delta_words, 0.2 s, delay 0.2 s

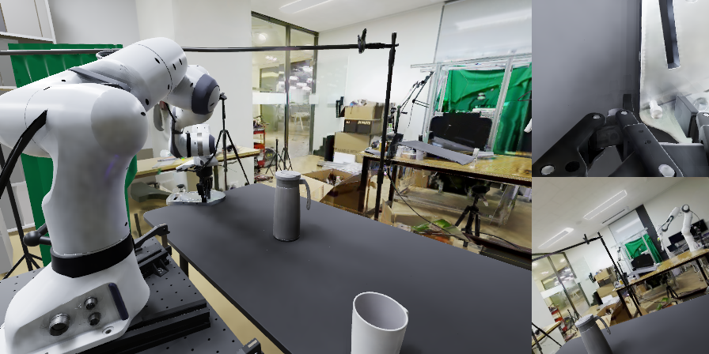R -282 421 1119, 0 100 -1, 15 1 99, 41. Camera 456, 0 27 96, 100 0 0

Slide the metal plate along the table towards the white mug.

R near 1 tipaway 0 close 3
